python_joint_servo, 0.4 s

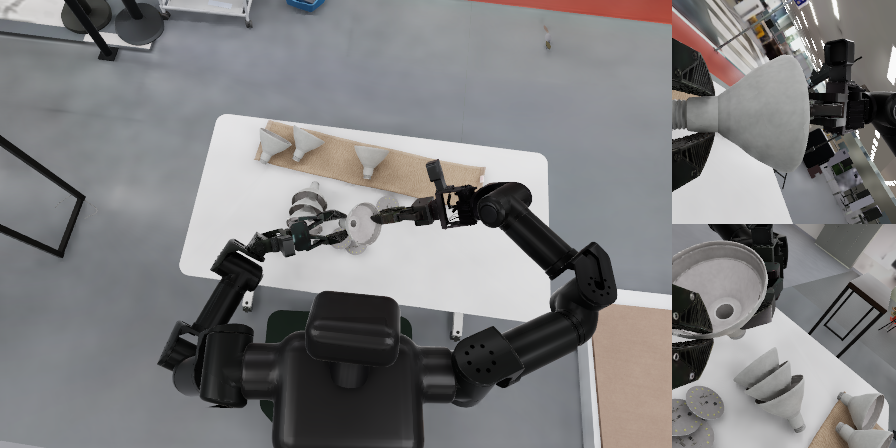R joints -74 -65 79 -104 -104 47 26, 402 -82 239, 2 88 -48, 60 -40 -70, 5. L joints 0 32 -20 -108 3 -17 -45, 393 -7 212, 29 -95 -10, -85 -21 -49, 32. Camera 13 33 1354, 31 -1 -95, 2 -100 1
right.servo_j([-1.288, -1.140, 1.385, -1.821, -1.813, 0.812, 0.454])
right.gripper.move(0.005)
left.servo_j([0.004, 0.558, -0.346, -1.881, 0.050, -0.303, -0.782])
left.gripper.move(0.032)

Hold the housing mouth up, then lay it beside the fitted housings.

right.gripper.move(0.030)
left.servo_j([0.003, 0.556, -0.349, -1.877, 0.055, -0.308, -0.779])
left.gripper.move(0.000)
